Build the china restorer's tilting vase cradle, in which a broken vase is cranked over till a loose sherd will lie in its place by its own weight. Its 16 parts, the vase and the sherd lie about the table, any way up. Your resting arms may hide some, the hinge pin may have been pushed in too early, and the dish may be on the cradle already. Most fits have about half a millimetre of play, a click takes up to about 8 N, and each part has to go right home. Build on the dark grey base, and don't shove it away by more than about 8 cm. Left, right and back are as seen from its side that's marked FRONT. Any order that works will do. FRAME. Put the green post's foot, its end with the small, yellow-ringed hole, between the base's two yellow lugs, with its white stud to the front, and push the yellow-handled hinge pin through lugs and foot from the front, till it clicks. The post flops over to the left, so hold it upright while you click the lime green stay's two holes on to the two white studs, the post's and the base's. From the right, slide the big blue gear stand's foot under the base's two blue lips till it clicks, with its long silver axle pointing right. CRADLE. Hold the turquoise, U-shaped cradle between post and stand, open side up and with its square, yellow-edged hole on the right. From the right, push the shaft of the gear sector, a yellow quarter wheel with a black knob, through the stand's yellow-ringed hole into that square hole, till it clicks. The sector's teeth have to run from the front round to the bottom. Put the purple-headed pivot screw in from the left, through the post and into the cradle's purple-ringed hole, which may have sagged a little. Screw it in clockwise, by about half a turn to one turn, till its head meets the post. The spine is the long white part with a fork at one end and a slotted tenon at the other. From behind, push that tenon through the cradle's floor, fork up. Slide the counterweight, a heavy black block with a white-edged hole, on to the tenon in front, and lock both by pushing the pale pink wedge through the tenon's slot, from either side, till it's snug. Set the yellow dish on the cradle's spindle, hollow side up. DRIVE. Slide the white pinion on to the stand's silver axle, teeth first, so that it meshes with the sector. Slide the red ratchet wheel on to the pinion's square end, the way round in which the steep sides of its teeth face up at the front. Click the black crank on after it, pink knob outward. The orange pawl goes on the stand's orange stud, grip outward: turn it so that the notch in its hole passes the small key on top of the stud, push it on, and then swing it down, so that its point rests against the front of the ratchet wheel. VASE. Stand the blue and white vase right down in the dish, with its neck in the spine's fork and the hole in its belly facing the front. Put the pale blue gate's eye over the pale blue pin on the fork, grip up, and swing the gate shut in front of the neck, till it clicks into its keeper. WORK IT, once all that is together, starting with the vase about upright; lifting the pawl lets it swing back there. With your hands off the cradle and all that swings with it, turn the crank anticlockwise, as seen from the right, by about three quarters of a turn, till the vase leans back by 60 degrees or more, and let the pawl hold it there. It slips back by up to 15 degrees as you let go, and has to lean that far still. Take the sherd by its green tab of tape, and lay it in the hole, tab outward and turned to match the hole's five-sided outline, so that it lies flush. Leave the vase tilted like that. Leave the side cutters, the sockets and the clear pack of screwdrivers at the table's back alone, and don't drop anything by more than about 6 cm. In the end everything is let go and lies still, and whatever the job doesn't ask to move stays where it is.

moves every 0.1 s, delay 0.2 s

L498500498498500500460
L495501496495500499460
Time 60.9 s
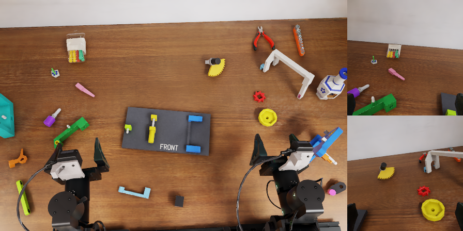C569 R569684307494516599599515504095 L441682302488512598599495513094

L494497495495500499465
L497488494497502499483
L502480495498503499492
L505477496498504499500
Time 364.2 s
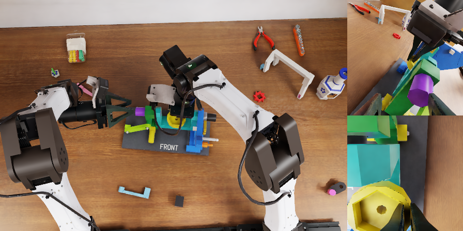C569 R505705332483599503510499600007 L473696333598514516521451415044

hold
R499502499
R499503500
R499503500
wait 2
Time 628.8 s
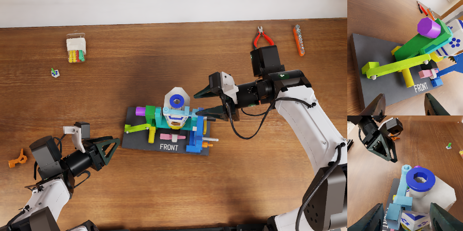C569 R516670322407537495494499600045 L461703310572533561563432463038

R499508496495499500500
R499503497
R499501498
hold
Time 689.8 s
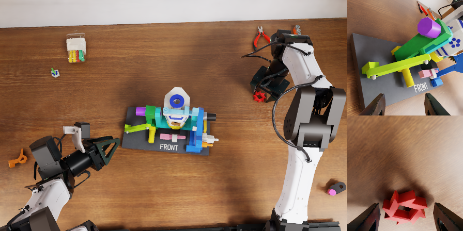C569 R576726355490599486578499437052 L461703310572533561563432463038

hold
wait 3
R499499501501500500472
R499499501501500500472
R499499500500500500487
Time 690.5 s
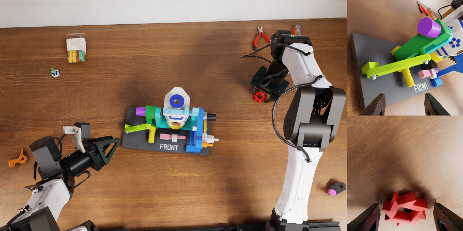C569 R576726355490599487578499437045 L461703310572533561563432463038

R499498500500500500487
R500498500500500500487
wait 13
R501482500501499501490
R503466499501498502490
R505461499503491506490
R508461501508485510490
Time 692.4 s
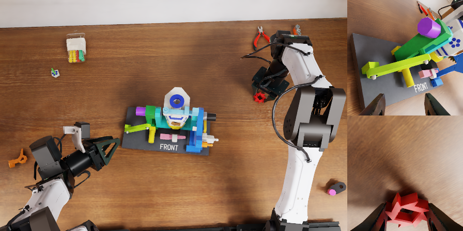C569 R576725353490598484578498437038 L461703310572533561563432463038

R509466497509480514490
R512466495510479515490
R511470492510478516490
R507474490510477516490
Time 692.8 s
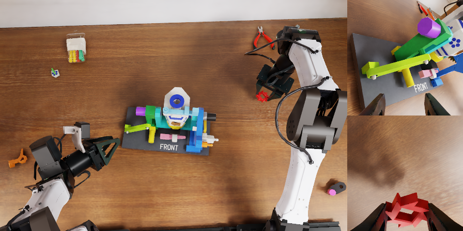C569 R577718351483597483585506448038 L461703310572533561563432463038

R505479486510476517490
R504482482510476518490
R503484480510477518490
R503484479511477518490
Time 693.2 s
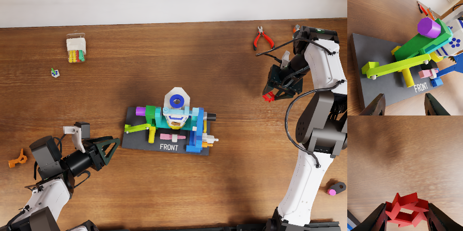C569 R580713349472595485592522467038 L461703310572533561563432463038

R501485479513478519490
R500485479514478519490
R499486479515479519490
R498486479516480519490
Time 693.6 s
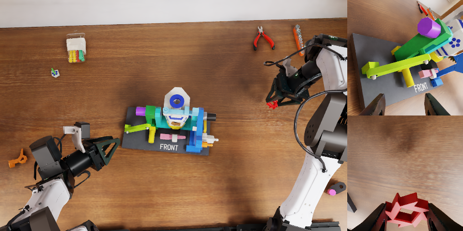C569 R581712342459590484591539488038 L461703310572533561563432463038

R497486478517481520490
R497486479518482520490
R497486479520483520490
R496486479521484520490
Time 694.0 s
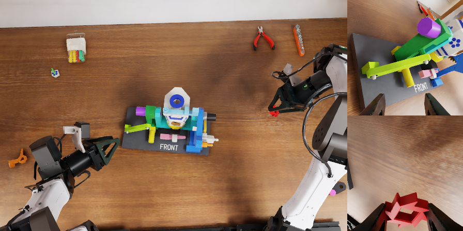C569 R581711335446583484583555509038 L461703310572533561563432463038

R495486480522486519490
R494487481523487519490
R493487481524488519490
R494488481525489519490
